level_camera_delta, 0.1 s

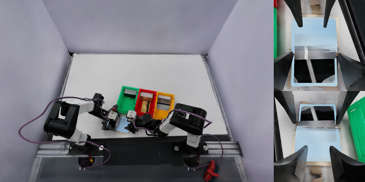R -57 927 312, -90 37 24, 26 0 97, 43. L -125 929 324, 81 54 -22, -26 0 -97, 91. Camera 957, 0 86 52, 100 -1 0

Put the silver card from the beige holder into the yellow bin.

R501503499499500497501 L500502500499500500501
